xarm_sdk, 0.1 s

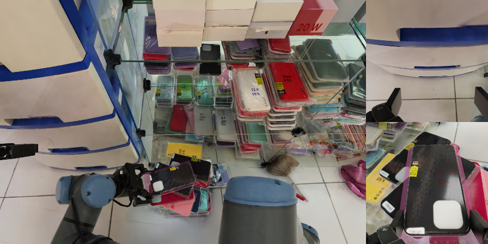R 350 81 131, 21 -73 -65, -96 -29 1, 80. L 368 393 426, 47 0 -88, 3 -100 2, 88. Camera 162 -19 916, 50 -1 -87, -1 -100 0
right.set_servo_cartesian([349.8, 80.7, 130.9, 179.6, -49.2, -73.1])
right.set_gripper_position(774)
left.set_servo_cartesian([367.9, 393.4, 426.0, 178.9, -27.8, 2.2])
left.set_gripper_position(850)

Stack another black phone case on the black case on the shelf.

right.set_servo_cartesian([349.8, 79.9, 136.7, 179.5, -49.3, -73.0])
right.set_gripper_position(675)
